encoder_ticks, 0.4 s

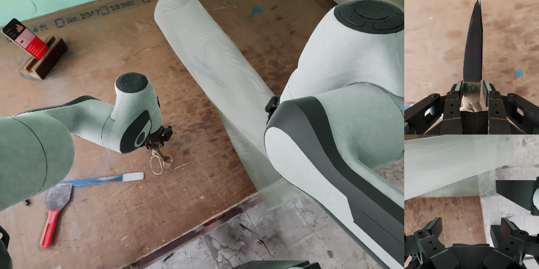R joints -1 -41 1 -153 -1 113 44, 333 -305 320, 2 -2 -100, -100 -3 -2, 85. L joints -19 35 -14 -107 13 141 -82, 546 -28 58, 1 0 -100, -5 -100 0, 29. Camera 167 -65 812, 43 -15 -89, -30 -95 1
2042,1577,2060,303,2040,3335,2548,85,1836,2452,1894,832,2194,3654,1119,29

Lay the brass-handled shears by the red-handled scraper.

2042,1577,2060,303,2040,3335,2548,85,1846,2424,1883,811,2186,3643,1141,0
